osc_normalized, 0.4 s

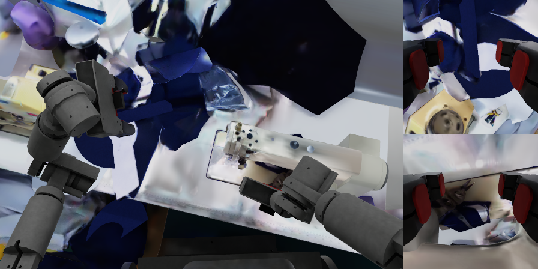R 282 -165 64, 26 -10 -96, 44 90 3, 106. L 537 272 160, 33 -8 -94, -94 -10 -32, 106. Camera 69 55 1126, 37 -2 -93, -3 -100 1

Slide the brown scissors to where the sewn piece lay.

[0.274, 0.061, -0.093, -0.062, -0.141, 0.493, -1.00, 0.000, 0.000, 0.000, 0.000, 0.000, 0.000, -1.00]
